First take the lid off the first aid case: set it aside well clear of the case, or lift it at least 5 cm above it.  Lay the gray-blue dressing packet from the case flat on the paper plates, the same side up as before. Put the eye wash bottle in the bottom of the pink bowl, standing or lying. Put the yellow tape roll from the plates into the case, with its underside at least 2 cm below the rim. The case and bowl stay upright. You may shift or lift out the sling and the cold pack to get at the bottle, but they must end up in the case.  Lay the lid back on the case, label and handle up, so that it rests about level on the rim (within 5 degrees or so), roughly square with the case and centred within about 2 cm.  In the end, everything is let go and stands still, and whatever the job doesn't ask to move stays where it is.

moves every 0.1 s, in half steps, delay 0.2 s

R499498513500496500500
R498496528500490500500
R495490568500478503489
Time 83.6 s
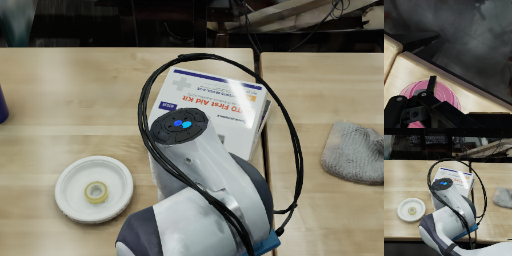C550 R500702346510599494411506455088e554614248

R492482607502466504489
R491478646502454507482
R489478669500448506490
R487478683499444504482
R485478689499442504490
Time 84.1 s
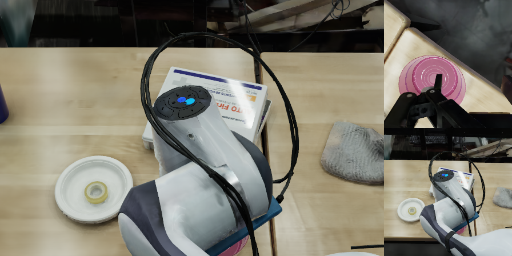C550 R499700357507600497419504441071e552612256

R483478690499442504482
R484476693502442504490
R484476693502442504482
R482474692502440504490
R481496672502446504485
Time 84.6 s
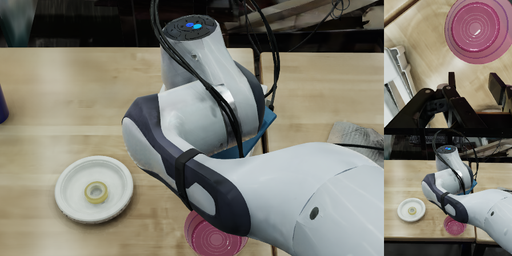C550 R498696388503600499444500417046e543609280

R482518654500452506494
R482536606497468506495
R486542569497480506500
R489528542499490504500
R493508526502494504500
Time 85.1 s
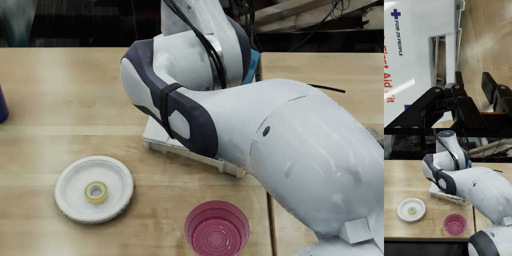C550 R496699413502600500470500405030e535612300

R494494519503496506500
R494486516503496506500
R495488514503498506500
R496490513503498506500
R498492511
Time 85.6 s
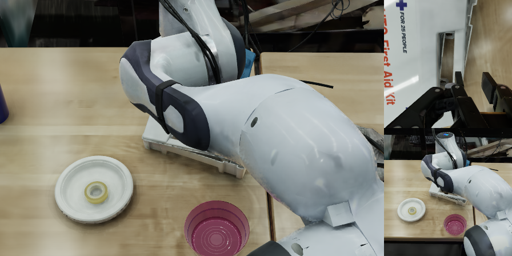C550 R496702416503600499473499404030e533614305

R499496507
R499500504
hold
hold
hold
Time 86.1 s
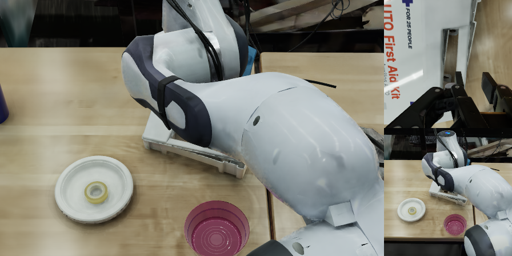C550 R495701417500600500473500404030e533614305

R503514503
R509526505500504500500
R510544507
R513560504500506500500
R508564500
R505562494
